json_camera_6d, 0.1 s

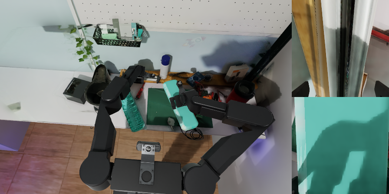R 199 31 1041, -11 20 97, 95 -26 16, 96. L -50 -152 1302, -9 5 99, -9 99 -6, 74. Camera 1149, 0 -50 -86
{"right": {"position": [0.199, 0.031, 1.041], "rotation": [-0.281, -0.946, 0.164, 0.954, -0.256, 0.159], "gripper": 0.096}, "left": {"position": [-0.050, -0.152, 1.302], "rotation": [0.992, 0.099, 0.084, -0.094, 0.994, -0.058], "gripper": 0.074}}

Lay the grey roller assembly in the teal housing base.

{"right": {"position": [0.199, 0.031, 1.041], "rotation": [-0.281, -0.946, 0.163, 0.954, -0.256, 0.159], "gripper": 0.084}, "left": {"position": [-0.045, -0.145, 1.312], "rotation": [0.991, 0.105, 0.083, -0.099, 0.992, -0.072], "gripper": 0.075}}
